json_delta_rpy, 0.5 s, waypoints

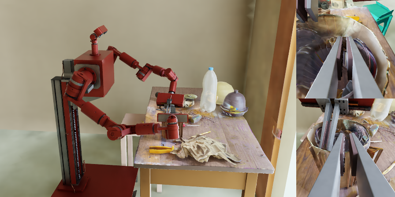R 503 -202 154, 0 94 -33, 100 0 2, 5. L 466 -166 123, -10 -82 -57, -99 12 1, 4. Camera 529 -1772 832, -10 93 -34, 99 11 0

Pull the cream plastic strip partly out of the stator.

{"right": {"position": {"x": 0.0, "y": 0.1, "z": 0.0}, "grip": 0.06}, "left": {"position": {"x": -0.1, "y": 0.1, "z": 1.3}, "rotation": {"roll": 0.2, "pitch": 0.0, "yaw": -0.4}, "grip": 0.00}}
